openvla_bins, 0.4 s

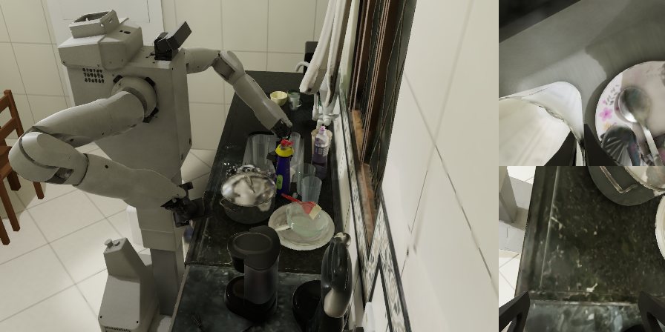R -176 183 1652, 29 39 87, 94 -29 -18, 89. L 138 29 2248, -11 95 30, -86 -24 45, 6. Camera 1281, 0 -83 -56

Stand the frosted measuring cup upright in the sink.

128 128 128 128 128 128 255 131 127 125 128 128 128 0
